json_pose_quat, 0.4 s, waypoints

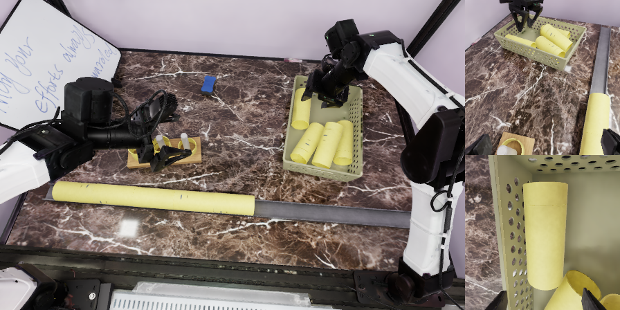R 488 -253 109, 20 19 -96, -21 -95 -23, 60. L 309 103 219, 27 -84 -47, -95 -31 1, 90. Camera 0 5 724, 45 -3 -89, -2 -100 2
{"right": {"position": [0.488, -0.253, 0.109], "rotation": [0.107, -0.983, 0.117, -0.090], "gripper": 0.060}, "left": {"position": [0.309, 0.103, 0.219], "rotation": [0.307, 0.695, -0.501, 0.414], "gripper": 0.090}}

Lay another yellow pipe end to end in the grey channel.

{"right": {"position": [0.503, -0.247, 0.055], "rotation": [0.107, -0.984, 0.111, -0.094]}, "left": {"rotation": [0.305, 0.697, -0.500, 0.413], "gripper": 0.091}}
